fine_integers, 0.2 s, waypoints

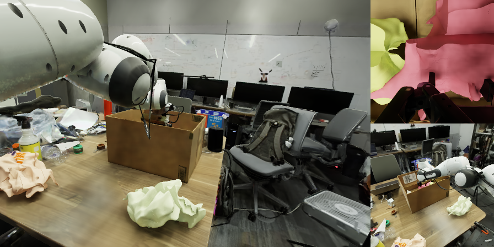R 846 -11 131, 22 -4 -97, 12 99 -1, 54. Camera 8 -268 464, 96 13 -26, 16 -98 9
84629,-1089,13085,1768,29085,-349,5364

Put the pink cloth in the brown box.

84706,-1079,15590,1811,29041,-308,5377
